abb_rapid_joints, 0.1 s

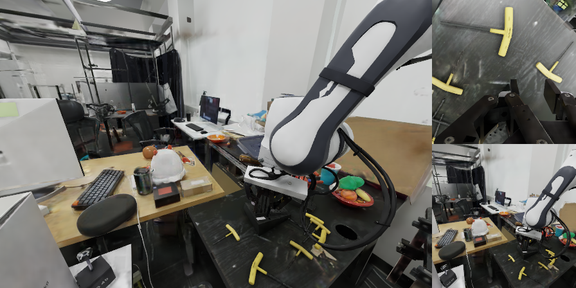R joints 36 34 -16 -126 31 162 57, 530 167 199, 7 5 -100, 90 44 8, 35. Camera 329 530 569, 71 -61 -36, -65 -76 1
MoveAbsJ [36.4,34.2,-16.2,-126.5,30.8,162.5,56.7], vmax, fine, tool0;
g_MoveTo 35.0;

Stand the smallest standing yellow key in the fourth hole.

MoveAbsJ [48.3,43.7,-25.3,-119.7,24.9,159.0,71.8], vmax, fine, tool0;
